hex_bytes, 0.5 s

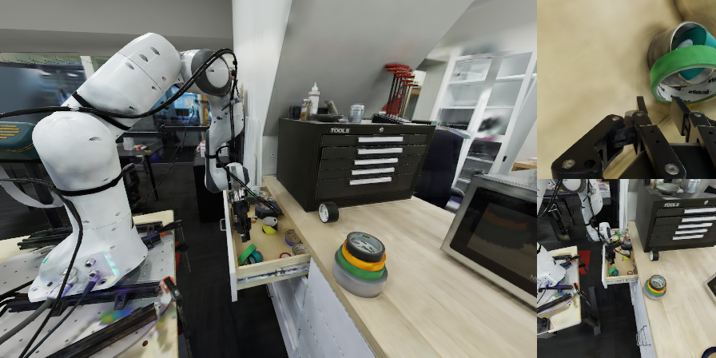R -86 543 662, 22 84 -49, -30 -42 -86, 27. Camera 457, 1 36 93, 100 -3 0

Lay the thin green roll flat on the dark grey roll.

83D81D9308078017F0AD8
